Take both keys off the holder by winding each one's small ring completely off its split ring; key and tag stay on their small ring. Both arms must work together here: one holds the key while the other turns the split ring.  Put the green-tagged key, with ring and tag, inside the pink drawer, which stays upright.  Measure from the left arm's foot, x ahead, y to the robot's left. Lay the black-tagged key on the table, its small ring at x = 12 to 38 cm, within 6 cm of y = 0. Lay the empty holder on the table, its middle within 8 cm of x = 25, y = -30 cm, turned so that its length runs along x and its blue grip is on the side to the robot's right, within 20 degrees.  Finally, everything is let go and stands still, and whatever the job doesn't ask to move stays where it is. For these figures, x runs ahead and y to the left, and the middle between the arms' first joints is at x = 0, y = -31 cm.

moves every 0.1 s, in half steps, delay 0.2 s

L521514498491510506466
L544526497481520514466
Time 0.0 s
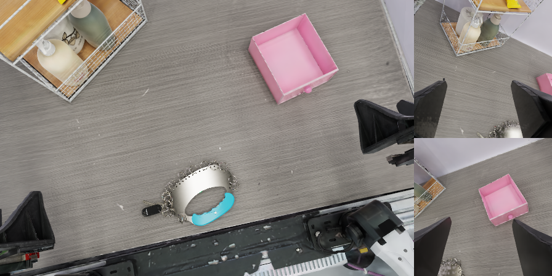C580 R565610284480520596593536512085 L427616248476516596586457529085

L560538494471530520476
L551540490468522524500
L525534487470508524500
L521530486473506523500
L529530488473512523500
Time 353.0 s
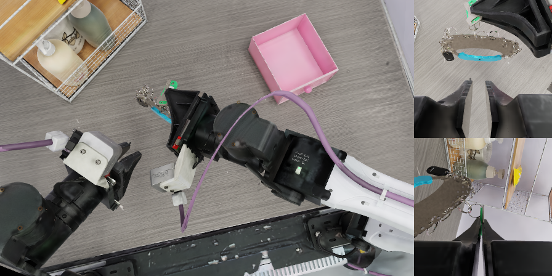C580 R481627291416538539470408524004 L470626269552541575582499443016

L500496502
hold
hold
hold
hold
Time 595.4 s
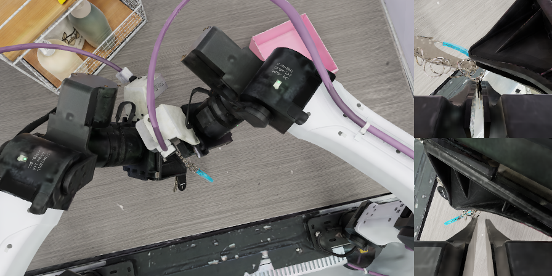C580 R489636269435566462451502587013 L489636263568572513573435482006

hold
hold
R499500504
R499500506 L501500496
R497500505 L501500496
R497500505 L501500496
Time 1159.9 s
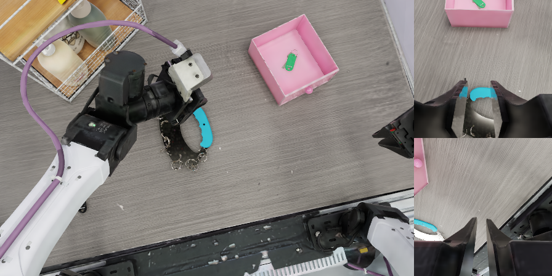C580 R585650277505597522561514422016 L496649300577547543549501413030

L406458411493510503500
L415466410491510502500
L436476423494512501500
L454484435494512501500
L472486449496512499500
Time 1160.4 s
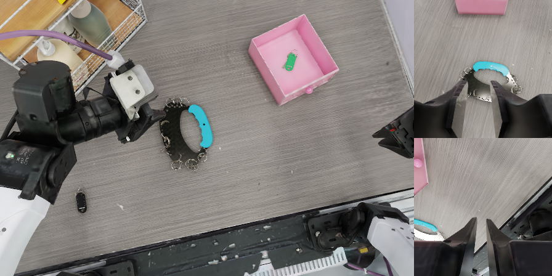C580 R585650277505597522561514422016 L477636290576548544550501413030

L480484459498510498500
L483478466503508496500
L487474473507508497500
L489472475507508497500
L488474477507508497500
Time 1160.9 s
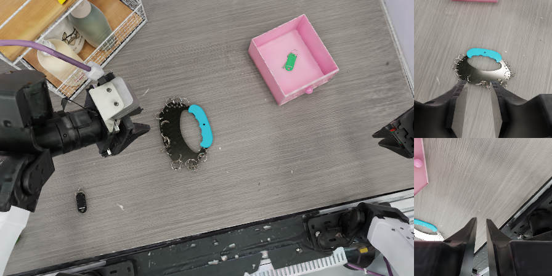C580 R585650277505597522561514422016 L472636284576551540548497412030

L485474476505506497500
L487476477505506497500
L490478478507506495500
L496480481507508495500
L498482481507506495500
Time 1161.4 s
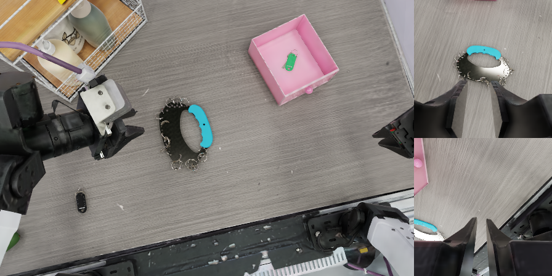C580 R585650277505597522561514422016 L470634283576551540548497412030

L499484484505506497500
L499486484505506497500
L499488485505506497500
L498492489
L499500494
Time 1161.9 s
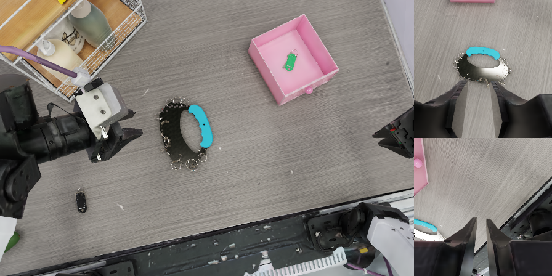C580 R585650277505597522561514422016 L469632281577550539546499411030

L500506498
L500506500
L500506500
L500508500
L500506500
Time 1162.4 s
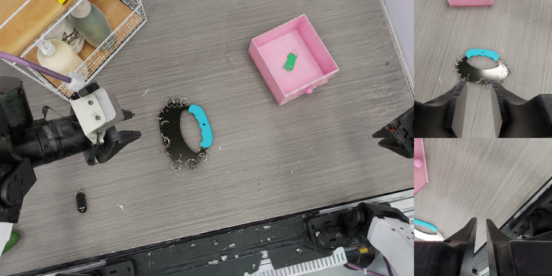C580 R585650277505597522561514422016 L469631280579548539544500410030

L500506500
L500506502
L500506502
L500506502
L500506500
L500506500
L500506502
L500506502
L500504502
L500504502
L500504502
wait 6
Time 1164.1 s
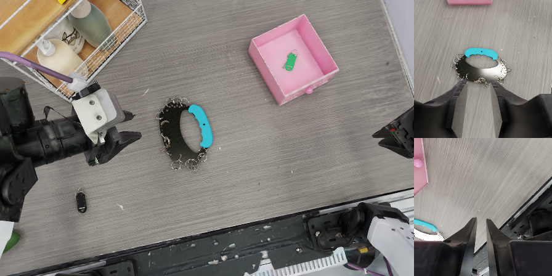C580 R585650277505597522561514422016 L469632280579549538544499410030

hold
hold
hold
hold
hold
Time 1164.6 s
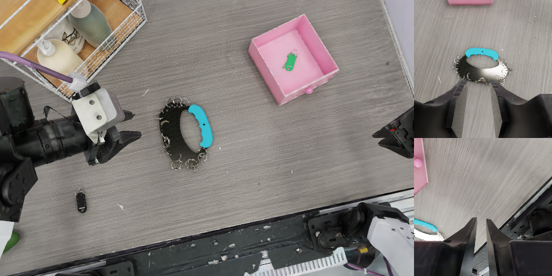C580 R585650277505597522561514422016 L469632280578549539545500410030

hold
hold
hold
hold
hold
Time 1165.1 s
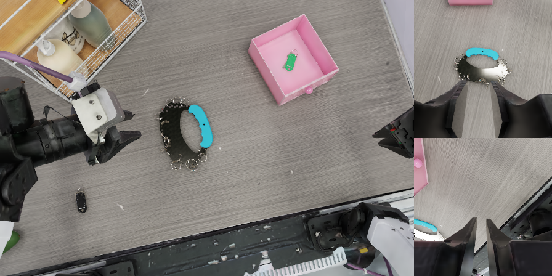C580 R585650277505597522561514422016 L469632280578549539545499411030

done
